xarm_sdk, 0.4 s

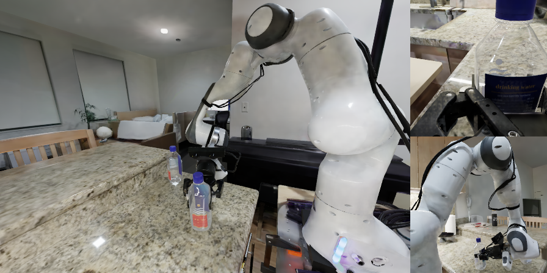R 349 116 86, -30 92 -24, 95 29 -4, 58. Camera 167 445 387, 42 -87 -24, -90 -43 -2
arm.set_servo_cartesian([349.0, 115.7, 86.1, -170.5, -76.0, 97.9])
arm.set_gripper_position(566)

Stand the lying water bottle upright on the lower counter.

arm.set_servo_cartesian([355.3, 120.6, 96.4, -177.3, -79.9, 103.0])
arm.set_gripper_position(181)
